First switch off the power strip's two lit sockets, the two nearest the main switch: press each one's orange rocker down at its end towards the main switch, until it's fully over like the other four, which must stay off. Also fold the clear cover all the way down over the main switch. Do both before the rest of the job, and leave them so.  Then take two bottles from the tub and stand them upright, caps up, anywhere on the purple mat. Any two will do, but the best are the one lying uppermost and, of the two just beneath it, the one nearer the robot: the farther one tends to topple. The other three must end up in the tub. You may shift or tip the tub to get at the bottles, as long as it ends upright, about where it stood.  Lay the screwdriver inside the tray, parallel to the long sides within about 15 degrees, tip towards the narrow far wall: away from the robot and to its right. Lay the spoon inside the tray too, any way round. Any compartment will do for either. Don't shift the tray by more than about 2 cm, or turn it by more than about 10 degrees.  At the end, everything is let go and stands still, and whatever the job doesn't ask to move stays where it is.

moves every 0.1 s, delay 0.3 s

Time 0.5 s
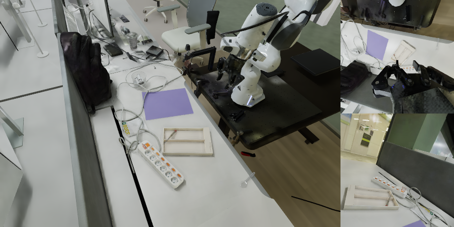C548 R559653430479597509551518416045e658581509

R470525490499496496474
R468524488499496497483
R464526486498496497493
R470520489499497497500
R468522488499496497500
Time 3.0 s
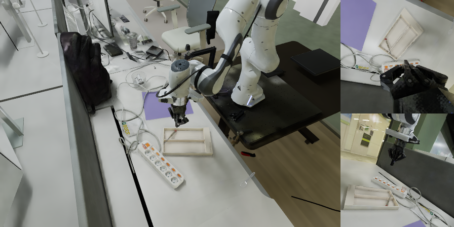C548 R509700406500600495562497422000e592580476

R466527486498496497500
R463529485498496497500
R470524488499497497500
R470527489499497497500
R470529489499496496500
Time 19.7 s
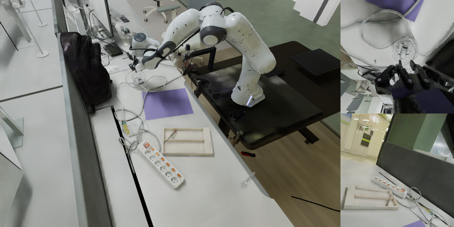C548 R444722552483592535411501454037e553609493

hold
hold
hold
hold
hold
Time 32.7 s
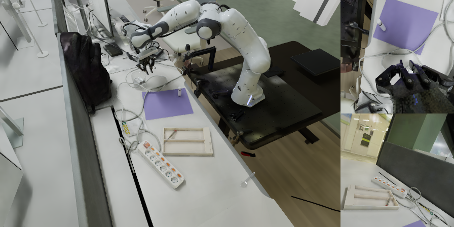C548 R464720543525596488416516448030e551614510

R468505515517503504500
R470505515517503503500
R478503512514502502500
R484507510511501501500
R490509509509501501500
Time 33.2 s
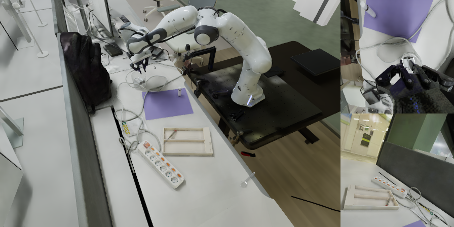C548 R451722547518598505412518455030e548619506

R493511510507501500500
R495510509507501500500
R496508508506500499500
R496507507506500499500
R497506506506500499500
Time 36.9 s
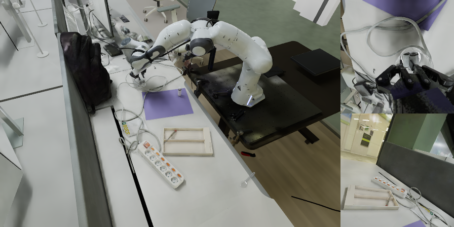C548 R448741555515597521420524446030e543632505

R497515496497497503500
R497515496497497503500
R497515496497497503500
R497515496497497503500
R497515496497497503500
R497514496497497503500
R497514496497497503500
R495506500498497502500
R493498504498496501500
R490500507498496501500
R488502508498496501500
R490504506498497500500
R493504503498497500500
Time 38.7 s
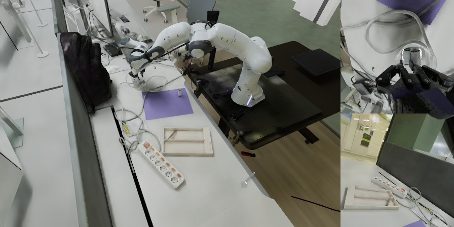C548 R445742558515597521420525445030e543636508

R500514501497497501500
R500516501497497501500
R500516501497497501500
R500516501498497501500
R500516501498497501500
R500515501498497501500
R500515501498497501500
R500515501498497501500
R500515501498497501500
R500515501498497501500
R498508499499496501500
R496501498500495501500
R494502497500492502500
R491502496500490503500
R492503496499491503500
R494503496499493503500
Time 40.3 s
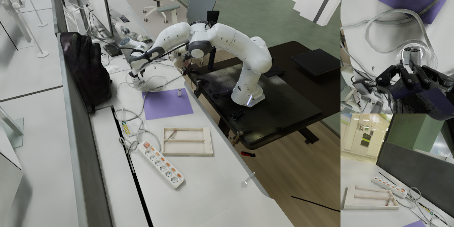C548 R445742558515596522421525444030e543637508

R497506497499494502500
R498509497499495502500
R498512498498496502500
R498514498498496502500
R499517499498496502500
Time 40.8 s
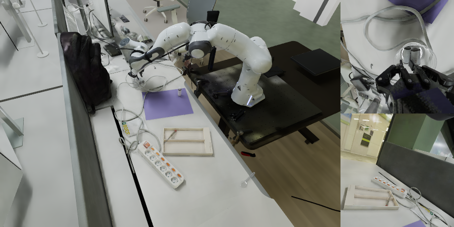C548 R444742558513596524423525441030e543637507

R500519500498496502500
R501519500498496502500
R501519500498496502500
R501519500498497502500
R501519500498497502500
R501519500498497502500
R501519500498497502500
R501519500498497502500
R501519500498497502500
R501519500498497502500
R500519500496497505494
R500520500495497509494
R501520499493497511500
R503516496491497512500
R506516493490498512500
R508516492489498512500
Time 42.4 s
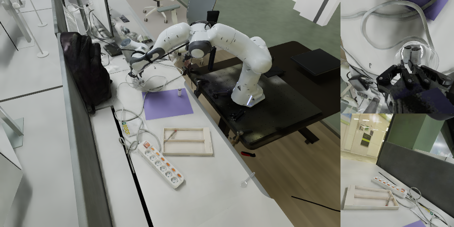C548 R442743560508597524423521440024e543635508

R509516492489498512500
R509515492490498513500
R510515492492498510500
R511515492494498506500
R511516491495498503500
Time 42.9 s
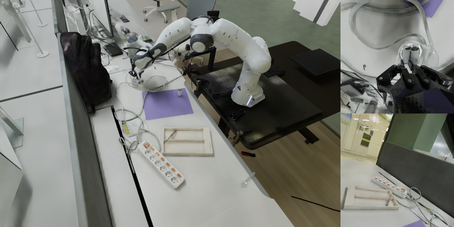C548 R441744560495599516421505439024e545629510

R512516491496498502500
R512516491496499501500
R512516492496499501500
R512516492496499501500
R512516493496499501500
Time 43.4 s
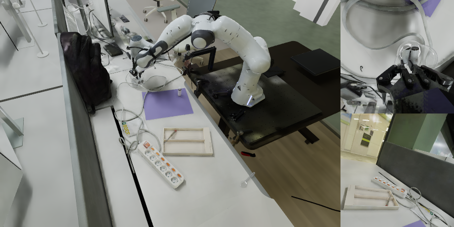C548 R440743560490599514421501438024e546627512

R512516493496499501500
R512516493497498501500
R512516493497498501500
R510516494498498499500
R508516495499498497500
R506516497501498496500
R503517498502497494500
R501517500503497493500
R498516501504498493500
R497516501504498494507
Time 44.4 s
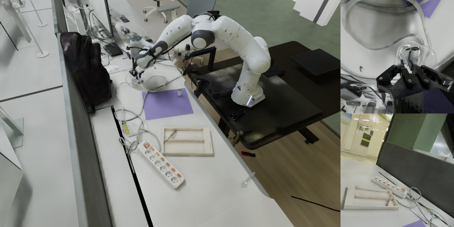C548 R440744559492599514422502437024e546628511

R497515502505499495507
R498515502505499495505
R500515502505499495500
R500515501505499495500
R500515501505499495500
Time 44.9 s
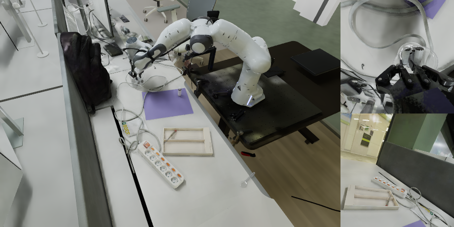C548 R440745559500598519424512436031e544632510

R500514501505499495500
R500513501505499495500
R499513501504499497500
R499513501503499498500
R499513501
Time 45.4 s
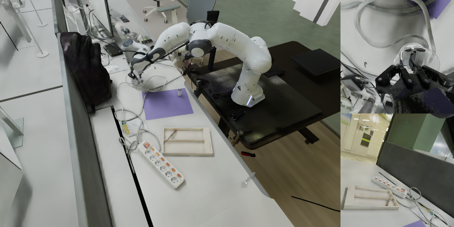C548 R441746559506597524426521436031e543637508

R500513501
R500513500
R500513500
R501513500
R501513500
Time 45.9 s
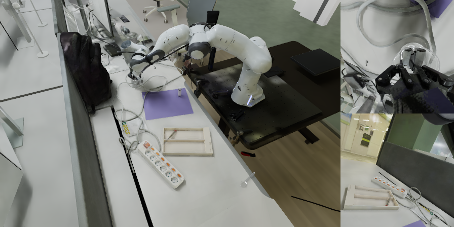C548 R440745560508596526427524435031e542639508

R501513500500500500468
R501513500500500500468
R501513500500500500472
R501513500500501500477
R501513500500501500478
R501513500500501500478
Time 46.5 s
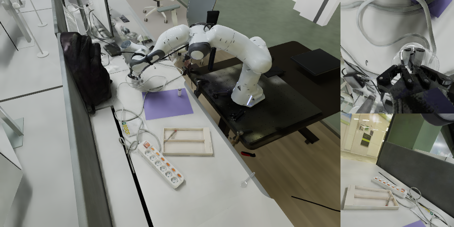C548 R440745560508596526427524435022e542639508

R501513500
R501513500
R501513500
R501513500
R501513500
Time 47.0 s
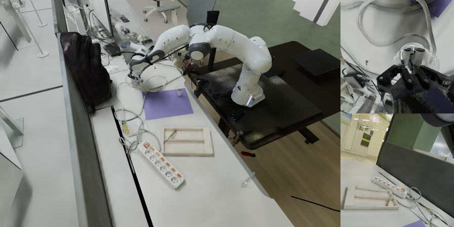C548 R440745560508596527427524436022e542639508

R501513500
R501503498
R500493496
R500476494
R499460492
R500440490
R502426488
R514433482499501501490
R526446475499503503490
R541471469499504504490
R550489465499505505490
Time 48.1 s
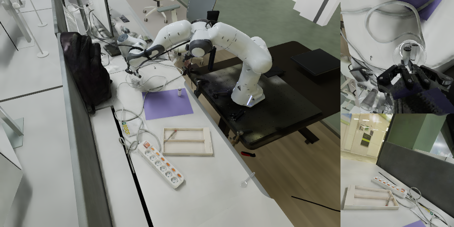C548 R437727557507596527427523436022e544630505

R555501463499505506490
R547503472499504505490
R547503472498504505490
R546503472498504507490
R548503469499505508490
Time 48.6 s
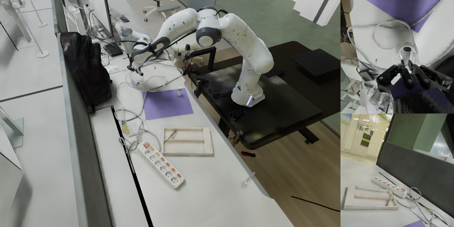C548 R447722547504596527422520441022e551613498

R549505465499505508490
R550507463499505509490
R549508462499505509490
R538503473499504507490
R537503474498504507490
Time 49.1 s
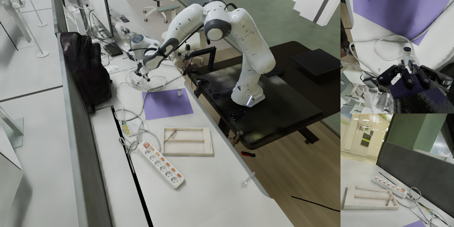C548 R460727538500596527417515446022e557603492

R536503473498504508490
R539506470499505509490
R533503476499503507490
R532506473499503507490
R531509473498503507490
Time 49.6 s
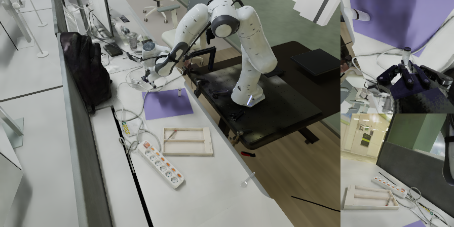C548 R471732528495596528413509452022e563597487

R532512472498504508490
R528517474498503506490
R522518478499501505490
R515518483499500504490
R509517489499500504490
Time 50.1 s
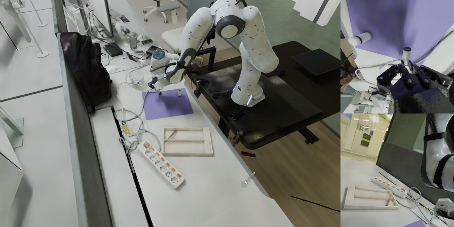C548 R481739518491596528410504456022e565596482

R505512493499500503490
R503511495499500503490
R501509496499500503490
R500509495499500503490
R499506495498500503490
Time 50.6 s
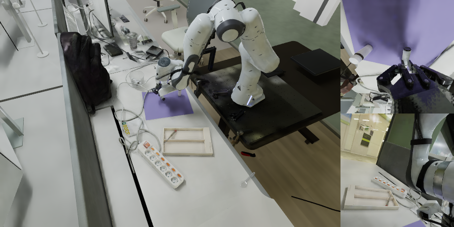C548 R485746515490596528410504457022e564598479

R498506495498500503490
R497506495498500503490
R497507496498500503490
R497508496498500503490
R496506497498500503490
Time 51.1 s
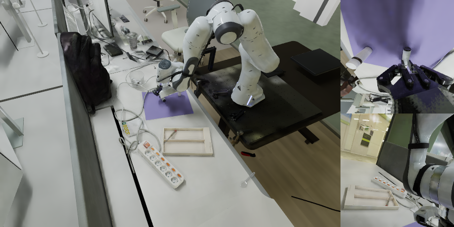C548 R486749514490595528410504456022e562600478

R496505497498500503490
R496505497498500503490
R496505497498500503490
R496505497498500503490
R496505497498500503490
R497505497498500503490
R497505497498500503490
R497505497498500503490
R498505497498500503490
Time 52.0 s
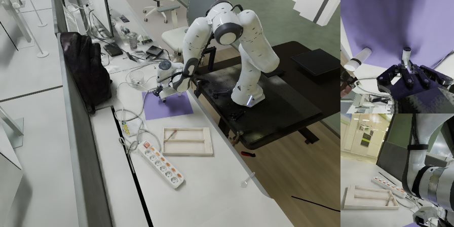C548 R486749514490595528410503456022e562600478

R498505497
R499505497
R499505497
R501503498499500501522
R502500500500500499522
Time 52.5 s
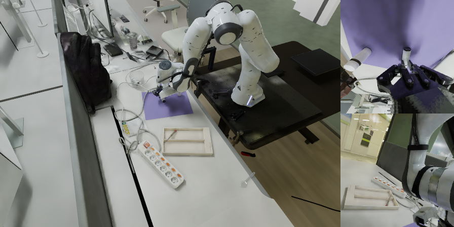C548 R485749514489595528410503456022e562600478

R503500499493500496522
R503500498487500493521
R502498498481500490512
R501492499478499490500
R500488499476499490500
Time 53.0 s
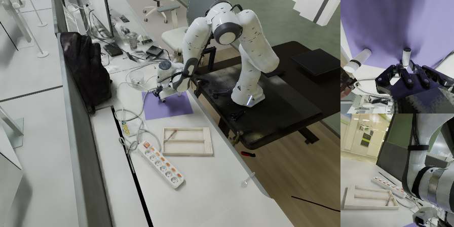C548 R486751513492597524410503457041e561600482

R501490497475498490500
R502491494475498490500
R501492492475498490500
R500495491475498490500
R499498492475498491500
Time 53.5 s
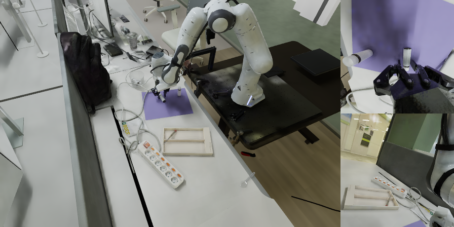C548 R487751514506600497409504458044e560600501

R497501492475498491500
R497502493475498491500
R496502493475499491500
R495501494475499491500
R494501494474499492500
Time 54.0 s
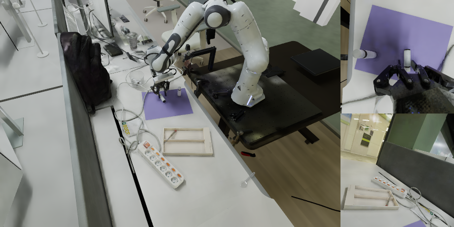C548 R489750513520593468410504457044e558605514

R493500494474499492500
R493501495474500492500
R493501495474500492500
R492501496481500495500
R491501496488500498500
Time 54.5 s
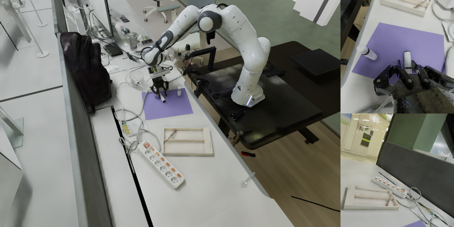C548 R490750512532576443410504456044e554617524

R492499496493500501500
R493497495496500502500
R494497495497500502500
R496497495497500502500
R499497497
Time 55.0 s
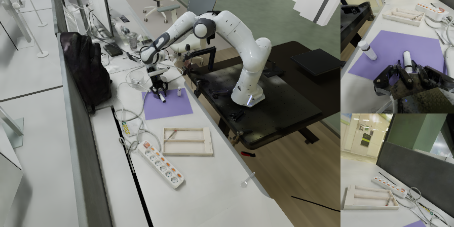C548 R489752512535565433410503456044e552628530

R501498499
R502498500
R502499501
R502499501
R501499501
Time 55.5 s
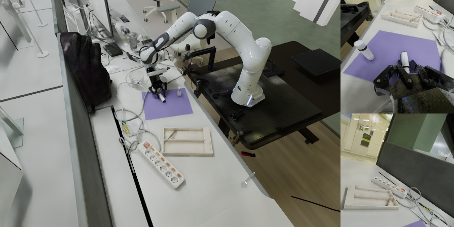C548 R487751510534564431410501456044e552629530

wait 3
R501500500501500500460
R501500500501500500460
R501500500501500500460
R501500500501500500469
R501500500501499500477
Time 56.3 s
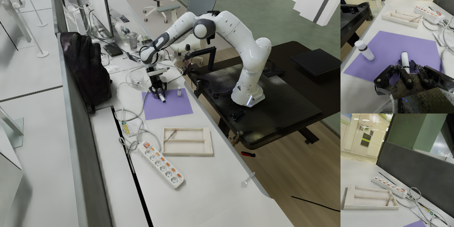C548 R487751511534564431410500456030e552629531

R501500500501499500477
R501500500501499500477
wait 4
R501489500502500501490
R501479500504500502490
R501477499510500505490
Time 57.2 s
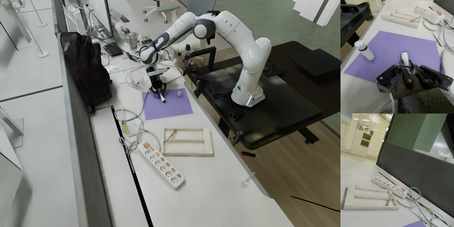C548 R487751510534564431410501456022e552627530

R501478498516501507490
R503483495521501509490
R506487493524501509490
R509489493526502509490
R510490494527502510490
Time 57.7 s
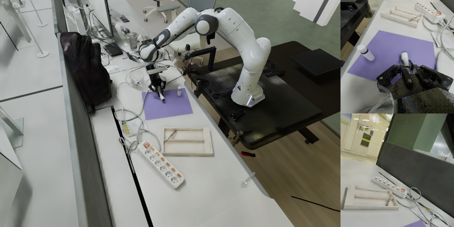C548 R485745510529573439411499455022e554618525

R510491496527502510490
R510490496526503510490
R508490496526503511490
R507490496526503511490
R506490496525503511490
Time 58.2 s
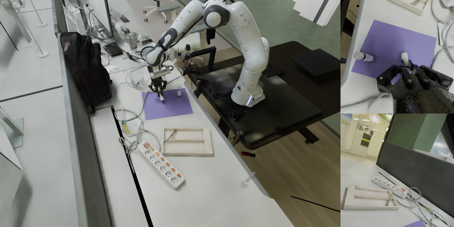C548 R485743508518592465411500455022e560602512

R504489494525503512490
R503490494524503512490
R502490493524503512490
R501491493523502512490
R499492492523502513490
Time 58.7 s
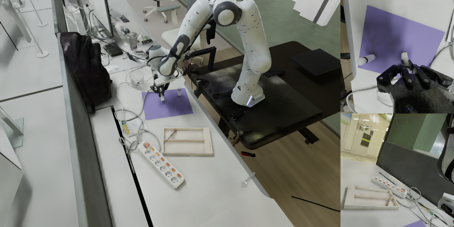C548 R487741507504600497410502456022e566593497

R498494493523502513490
R498497493523502514490
R496500494523502514490
R494505496523501514490
R491509498522501513490
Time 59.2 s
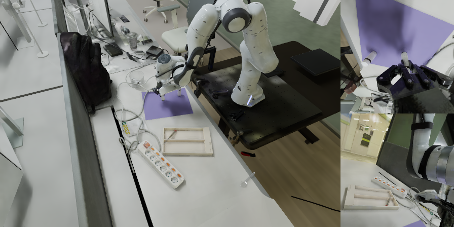C548 R488737506490595529409503458022e571592479

R488511500522500513490
R486514501518499510490
R485515501514498508490
R485515501509498506490
R483514501505498505490
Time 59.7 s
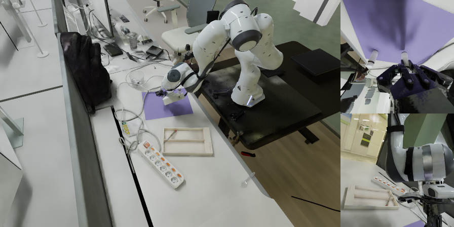C548 R490738505479582553408502461022e576598458

R483511500503498504490
R484511499502498503490
R486512497501498502490
R487512495
R487511494
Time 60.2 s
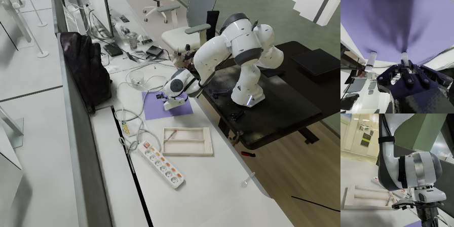C548 R490741506477578559408502461022e576606448

R488510494
R488509493
R488509493
R488509493
R490508494
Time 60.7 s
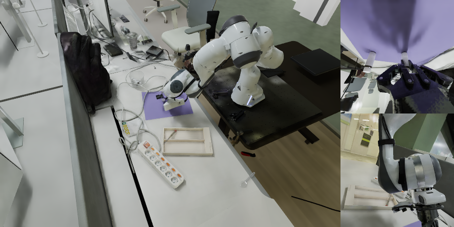C548 R489742507476577559408502461022e575607446

R493507497
R495507497
R496507497
R496507497
R498503498500500500525
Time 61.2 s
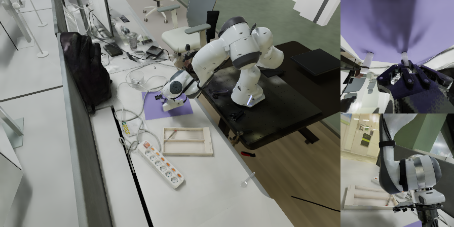C548 R487743506475577559408501460022e575608446

R501500500500500500525
R501500500500500500525
R501500500500500500517
R507482486500500500508
R513464473500499500500
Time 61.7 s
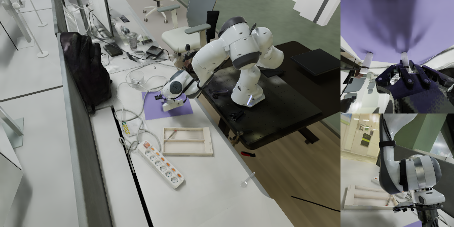C548 R487743506475577559408500460040e576608446

R516460464500493498490
R522462462499489495490
R525474466499484491493
R524483473499480489500
R521489477499477488500
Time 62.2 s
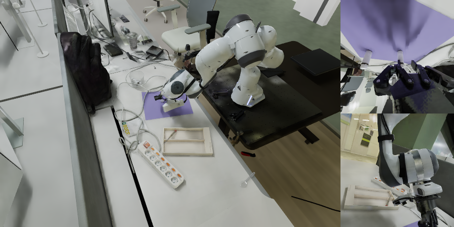C548 R486735497470576558411499454037e580604446

R518492477499475488500
R516493476499474488500
R515493475499474488500
R514493474499473488500
R514493473499473489500
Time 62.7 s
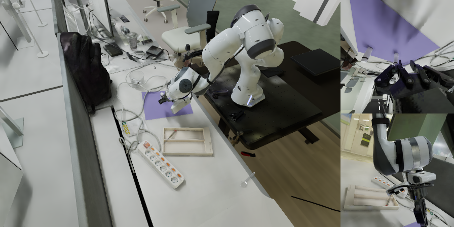C548 R491733487464579549427508432037e587596449

R514494472498473489500
R514494473498473488500
R514494473498473488500
R513494473498472488500
R512493473498472489500
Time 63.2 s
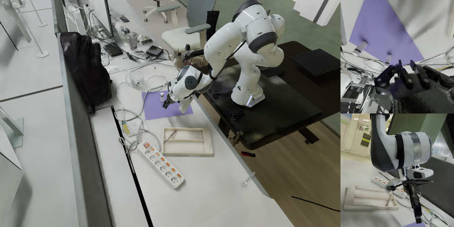C548 R493732477459584536454516413037e587592453

R512493474498472489500
R513492474499472489500
R513492474499472490500
R512491475499472490500
R512491475499473490500
